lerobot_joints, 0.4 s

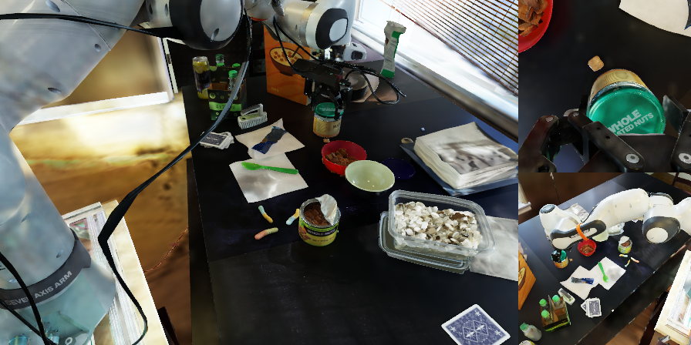R joints 14 61 3 -60 -3 120 3, 749 210 74, -1 0 -100, -26 96 1, 81. Camera 148 -411 553, 39 66 -64, 85 -53 -3
{"j1.pos": 13.6, "j2.pos": 60.6, "j3.pos": 3.0, "j4.pos": -60.0, "j5.pos": -3.3, "j6.pos": 119.9, "j7.pos": 2.8, "grip.pos": 91}

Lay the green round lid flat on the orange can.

{"j1.pos": 13.8, "j2.pos": 60.5, "j3.pos": 2.7, "j4.pos": -61.1, "j5.pos": -3.4, "j6.pos": 121.1, "j7.pos": 2.9, "grip.pos": 47}
